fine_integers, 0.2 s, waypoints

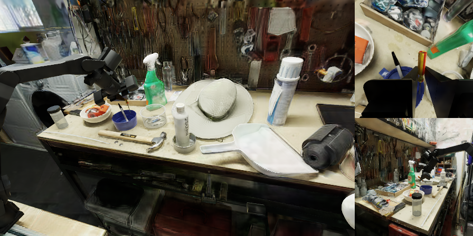R 486 -184 115, 60 -2 -80, 37 -88 30, 9. Camera -101 -617 452, 79 26 -56, 27 -96 -8
48624,-18446,11541,27394,6887,9006,870

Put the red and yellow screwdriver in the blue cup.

48673,-18497,11428,27353,6914,8928,0
